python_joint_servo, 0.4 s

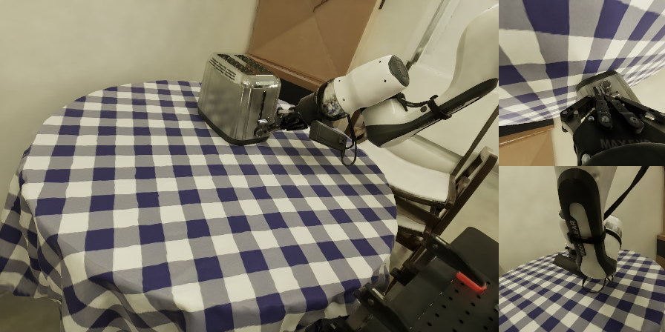R joints -59 69 35 -90 -133 190 100, 667 -146 63, 64 23 -73, 10 92 38, 0. Camera 177 417 426, 57 -60 -56, -60 -77 22
arm.servo_j([-1.022, 1.199, 0.610, -1.578, -2.317, 3.312, 1.739])
arm.gripper.move(0.000)

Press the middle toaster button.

arm.servo_j([-1.004, 1.211, 0.599, -1.546, -2.316, 3.328, 1.750])
